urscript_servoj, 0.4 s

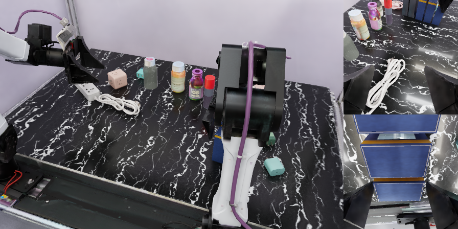R joints 13 98 73 -56 3 15, 299 -231 92, 17 -2 -99, -3 -100 1, 86. L joints 12 87 44 14 79 27, 347 217 177, 38 -92 -10, -92 -39 3, 86. Camera -305 -324 651, 72 31 -63, 40 -92 0
servoj([0.2279, 1.7112, 1.2707, -0.9797, 0.0515, 0.2666]) # right
rq_move(1) # right
servoj([0.2089, 1.5246, 0.7683, 0.2488, 1.3708, 0.4684]) # left
rq_move(2) # left

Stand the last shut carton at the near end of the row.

servoj([0.2300, 1.7017, 1.5925, -1.2932, 0.0547, 0.2683]) # right
rq_move(0) # right
rq_move(0) # left
